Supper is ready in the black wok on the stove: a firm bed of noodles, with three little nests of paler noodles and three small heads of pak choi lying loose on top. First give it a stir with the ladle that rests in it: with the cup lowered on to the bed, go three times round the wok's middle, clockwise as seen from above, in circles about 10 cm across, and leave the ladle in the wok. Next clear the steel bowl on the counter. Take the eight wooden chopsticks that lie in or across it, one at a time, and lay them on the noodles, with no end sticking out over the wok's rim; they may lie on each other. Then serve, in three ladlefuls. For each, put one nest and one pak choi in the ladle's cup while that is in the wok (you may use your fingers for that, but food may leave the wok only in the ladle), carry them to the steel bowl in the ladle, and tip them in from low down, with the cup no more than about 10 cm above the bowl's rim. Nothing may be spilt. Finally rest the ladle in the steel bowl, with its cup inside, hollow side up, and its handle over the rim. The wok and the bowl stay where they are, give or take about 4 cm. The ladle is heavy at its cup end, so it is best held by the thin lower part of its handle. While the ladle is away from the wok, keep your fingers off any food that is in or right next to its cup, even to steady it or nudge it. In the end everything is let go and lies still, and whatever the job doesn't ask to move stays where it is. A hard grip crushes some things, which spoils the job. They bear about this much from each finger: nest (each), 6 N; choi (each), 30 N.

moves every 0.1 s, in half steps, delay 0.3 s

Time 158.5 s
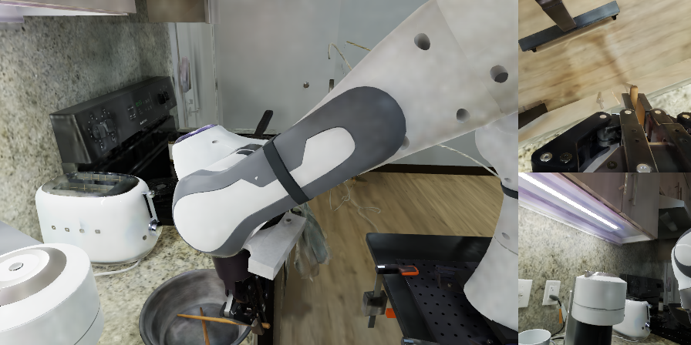C524 R501620347526596488456501410007e578494314

R501498499499500499493
hold
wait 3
R499456499504500510493
R497412500510500521493
R499400501517500534493
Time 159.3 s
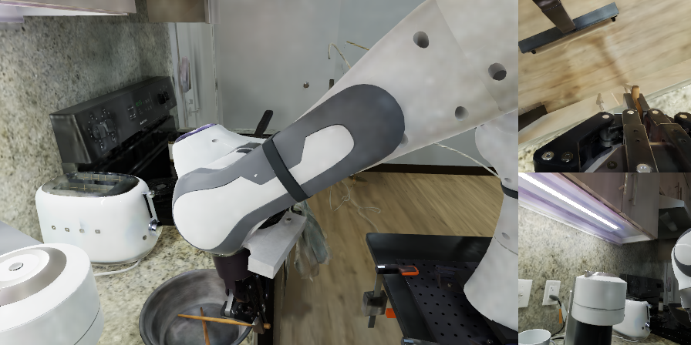C524 R501620347527595487455500411007e580493314

R506410497522498544493
R519428518524498544493
R523440545527498541493
R522450575521500530493
R516454592516500518493
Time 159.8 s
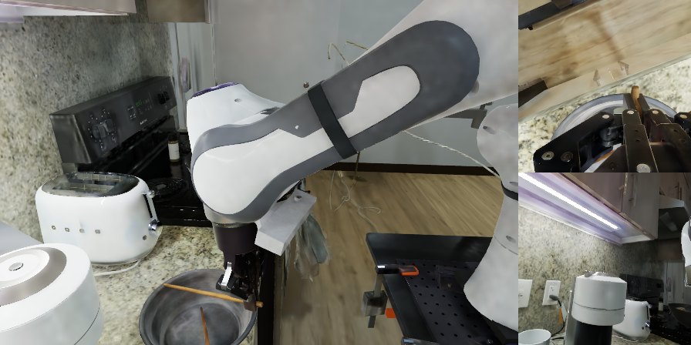C524 R498604347508599494455499411007e591487312

R509456599511498511493
R504454602509496508493
R499452598506494506493
R498454593507494504493
R498454593506492503493
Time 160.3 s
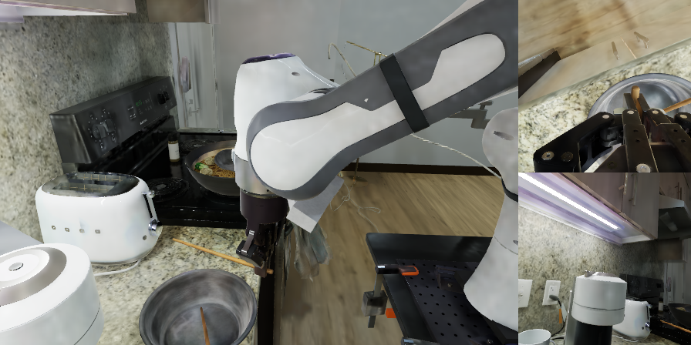C524 R502597360498600503452502412007e601483311

R496454592504492501493
R498454591506492500493
R498456591506492500493
R495458591506492500493
R491458589504492499493
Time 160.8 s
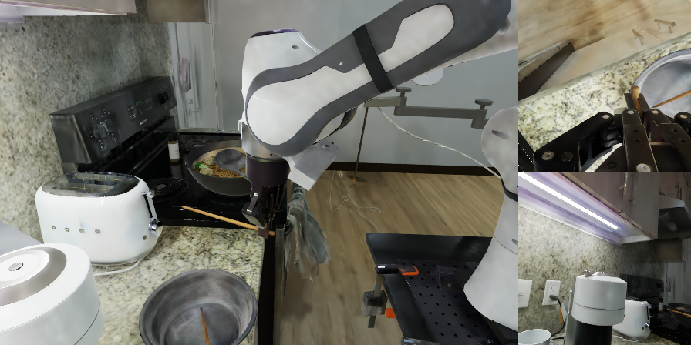C524 R503590380498600506452505413007e598480316

R487460591503492500493
R484462593503492500493
R482464595504492501493
R482468595506492500493
R481470593506492500493
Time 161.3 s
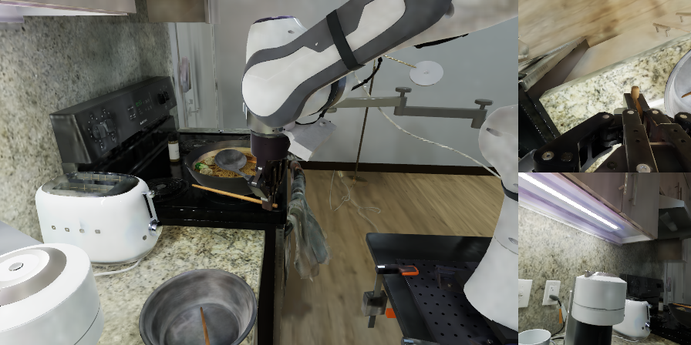C524 R505585398499600508451507413007e592478321

R478474594506492500493
R477478592506492500493
R477478595506492500493
R475478596506492500493
R475478596506490500493
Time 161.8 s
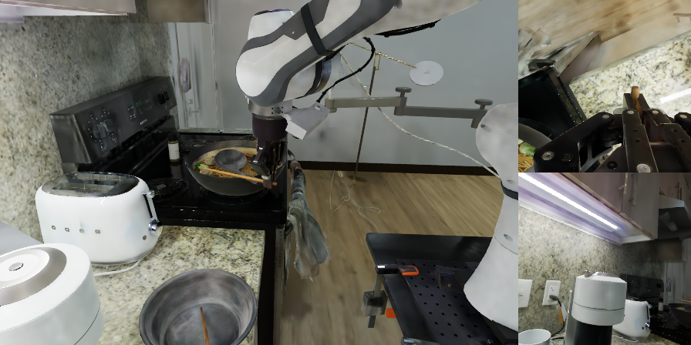C524 R506582416500600510450509414007e585477329

R475478596507490499493
R475480596507490499493e452512551
R477480598507492499493
R477482598506492497493
R480482598506492497493
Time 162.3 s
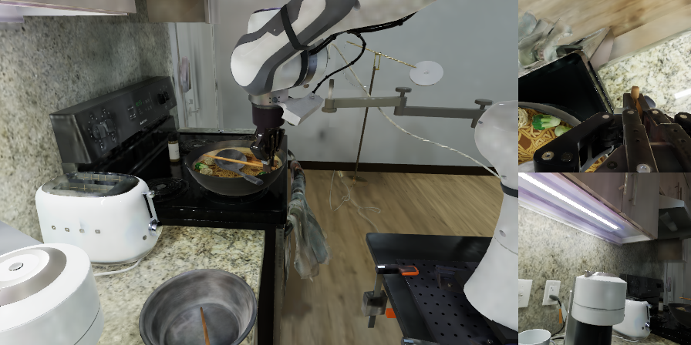C524 R506581434501599512450511414007e577477339

R482488598507490496493
R487494599507490496493
R488498598508490494493
R491506598507492493493
R494512600508492491493
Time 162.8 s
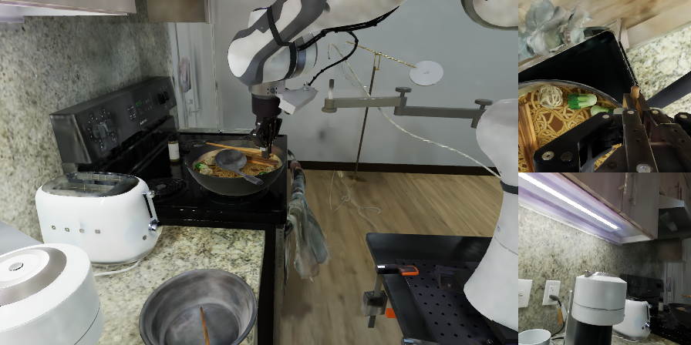C524 R505579453501599513450511414007e570479350

R495518599510492490493
R497524600510492490493
R497528600510492490493
R495530599510492490493
R494532600508492491493
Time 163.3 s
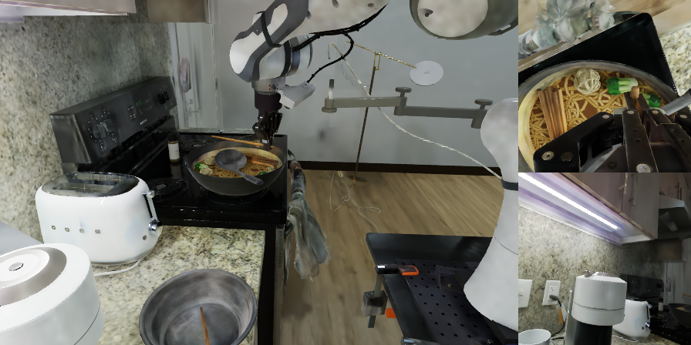C524 R507580470501599514449513415007e564482361

R494534600508492491493
R492536599507492493493
R491546595507492493493
R489554588506492491493
R486550562504492493493
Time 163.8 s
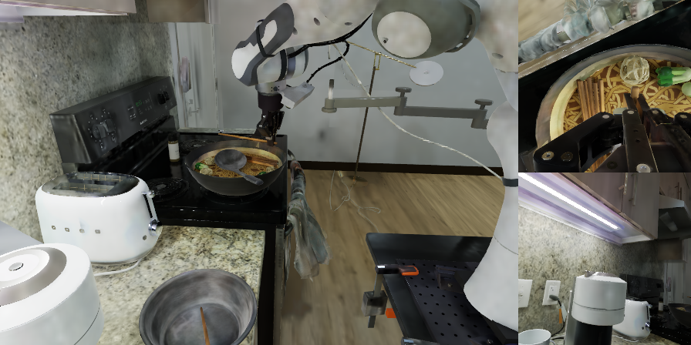C524 R510584488504598517449517416007e558488372

R482558544504490493493
R479562527503490494493
R478564520503490494493
R480558517504492496493
R483552517504492496493
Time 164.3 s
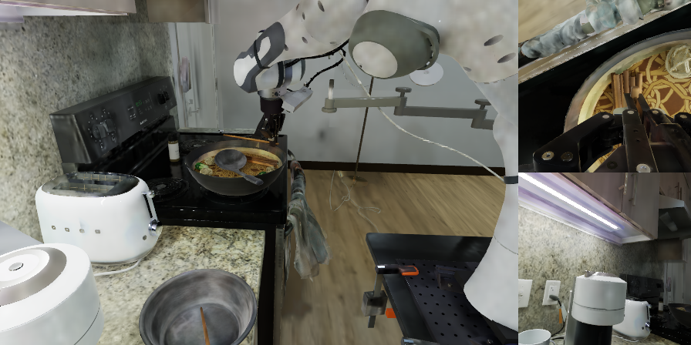C524 R512590500505598518449518416007e555495381

R483546514506492497493
R482542513506490497493
R483542511506490497493
R483540511506490497493
R485542510506492497493
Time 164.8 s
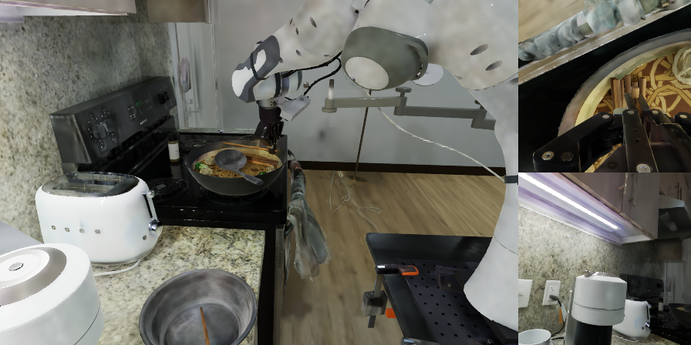C524 R511596501506598517449518416007e553499383

R485540510506492497493
R485534510504492499493
R485528510504492499493
R486524511506490500493
R485522510507490499493
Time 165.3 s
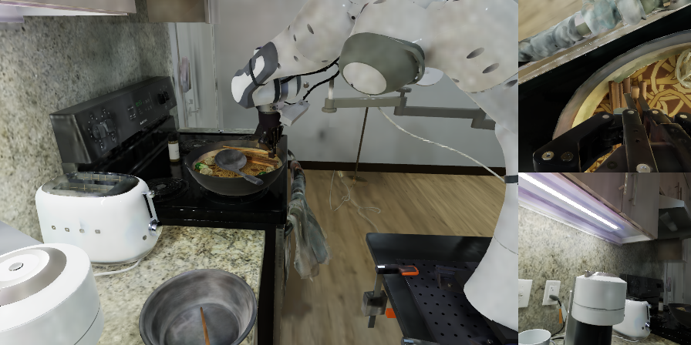C524 R511599501506598517449518416007e552500383

R485522510506490497493
R489520506506494497493
R492514506
R496506504
hold
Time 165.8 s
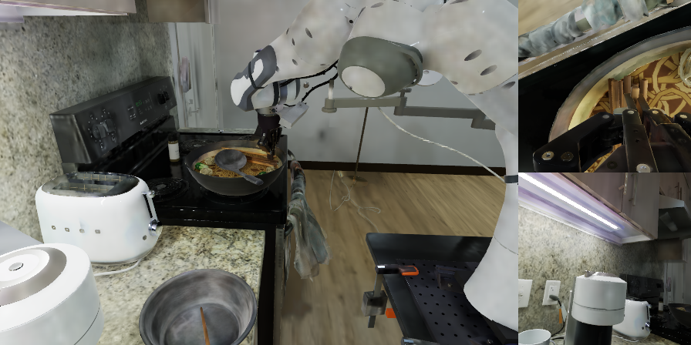C524 R510602501506598519452519415007e551502384

R500494500
R501492499
R503494497
R503494497
R503496497
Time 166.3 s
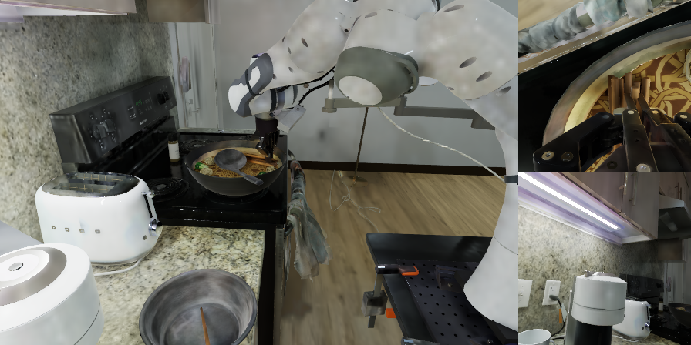C524 R509603502507598521453521414006e550504383

R503498494
R501498493
R501500493
R503500494
R503500494
R504500496
R504500496
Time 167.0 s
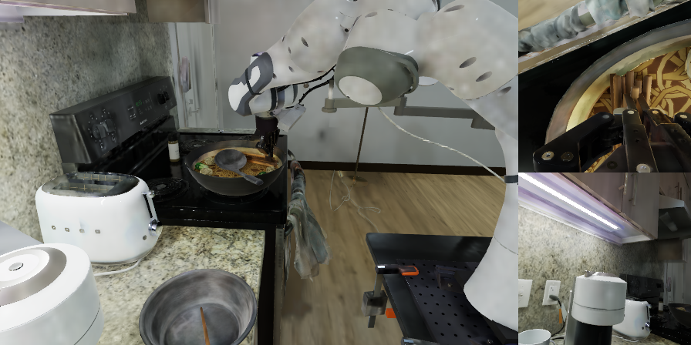C524 R509603503506598521453522415006e550504383

R504500496
R501500496
R501498496
R500498497
hold
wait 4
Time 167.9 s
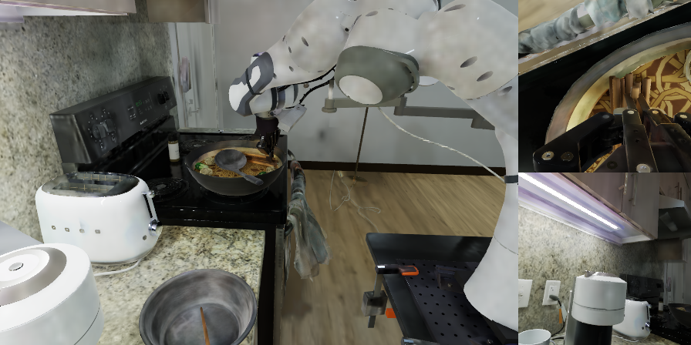C524 R509603502506598521452521415006e550504383

hold
R500500500499498499515
R500500500499498499515
R500500500500498500515
R499500501500500500506
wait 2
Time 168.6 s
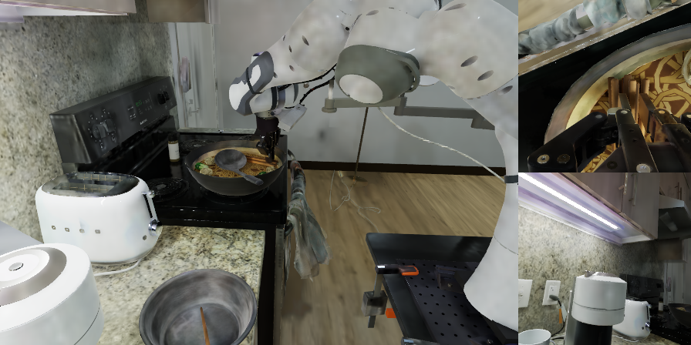C524 R509603502506598520453521414022e550503383

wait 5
R494460480499504501500
R488418458497506500500
R482408432496510501500
R481414414494512500500
R491444424494512500500
R497466421496512499500
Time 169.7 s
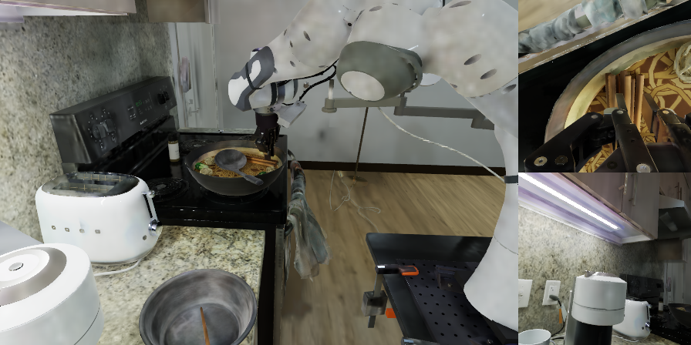C524 R507595499506598519452520415022e551501380

R499478418496514499500
R498478411494516497500
R494474404494516497500
R491470404496516499500
R491468404496516499500
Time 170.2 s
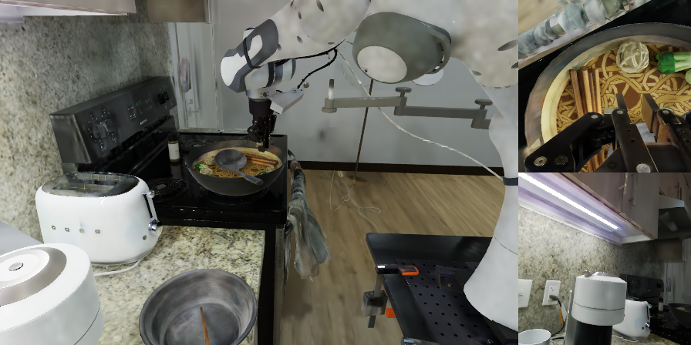C524 R503587484506599514447515417022e554493371

R492468405494518500500
R492468405494518500500
R492468405494518500500
R492472405494518500500
R492474402494518497500
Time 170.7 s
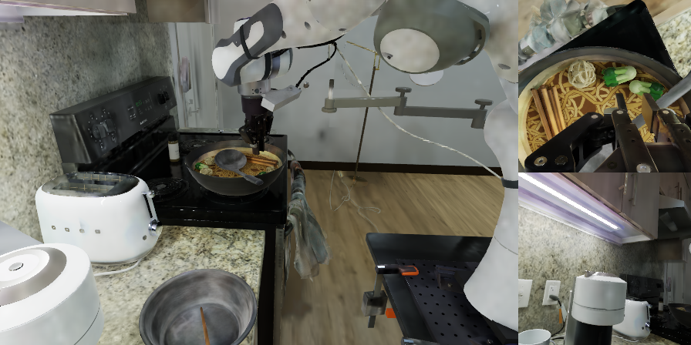C524 R499582466506599509440511421022e558489361

R494478404494516497500
R495484405496516499500
R496488404496518499500
R498492405496518499500
R498494402496518499500
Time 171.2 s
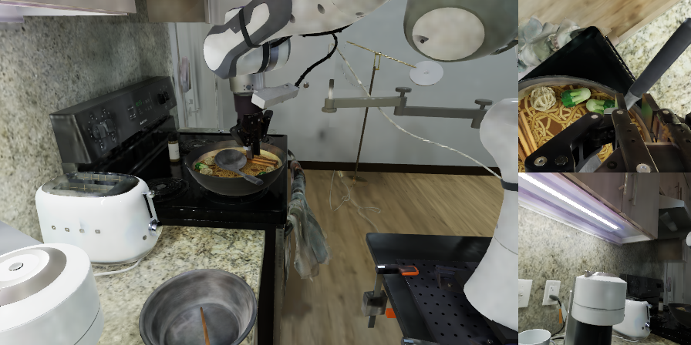C524 R496579448507600503434507425022e562485352

R496496404494518500500
R496498404494518500500
R494498404496518501500e529492450
R492498402494518503500e529494450
R491498404494520503500
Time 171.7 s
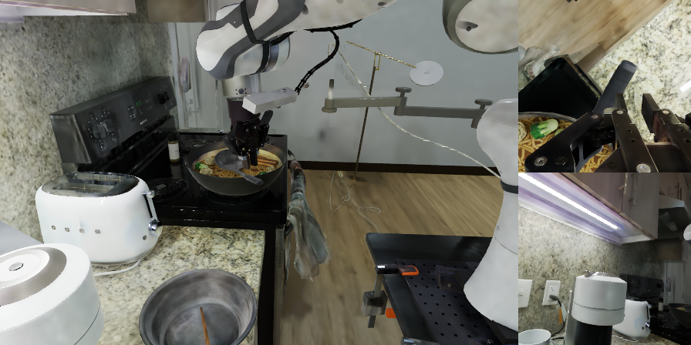C524 R495580431509600499429505430022e566483345

R491498407494520503522
R489498408496520501522
R489498408496520501519
R488498407494520500509
R488498407494520500500
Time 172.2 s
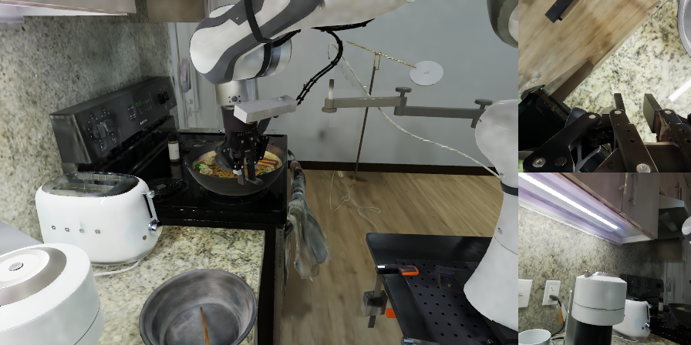C524 R493581411509599492423502437035e572482337

R488498407494518500500
R487500408496518501500
R487504408496520501500
R485506410494520500500
R487514411494520500500
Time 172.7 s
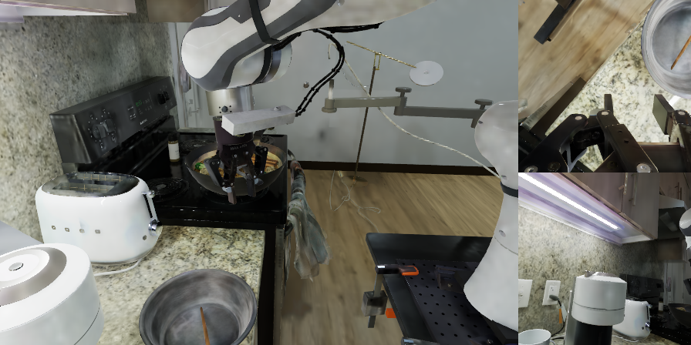C524 R491583392510599487418501443044e576482331

R484520414494520500500
R482526415494520500500
R481532414496520499500
R480534415496520499500
R478538420499518499500
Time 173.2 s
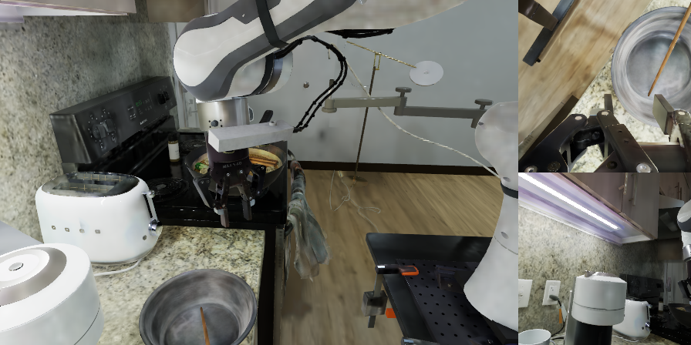C524 R489586374510598481413499450044e579482326

R477540424499518499500
R474540427501518499500
R470542428503520500500
R467542428503520500500
R465544427503520500500
